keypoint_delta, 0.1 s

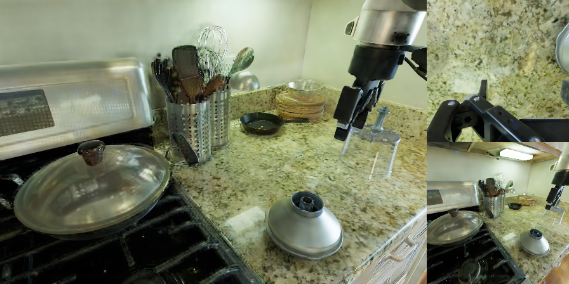R 271 217 445, -6 100 2, -74 -3 -67, 83. Camera 381, -1 47 89, 100 1 0

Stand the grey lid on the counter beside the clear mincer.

R476506468509497494506503510
